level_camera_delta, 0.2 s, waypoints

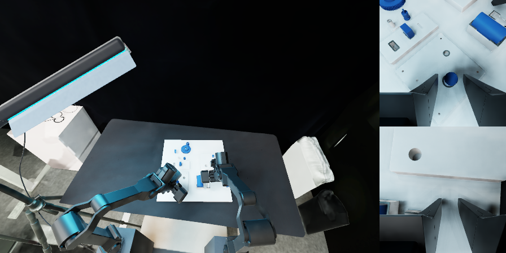R 156 841 377, -4 92 39, 100 0 9, 22. L -55 814 327, 41 81 42, 71 0 -70, 34. Camera 861, 1 75 66, 100 -1 0

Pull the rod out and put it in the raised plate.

R500504499499500500499 L500500501499499500466
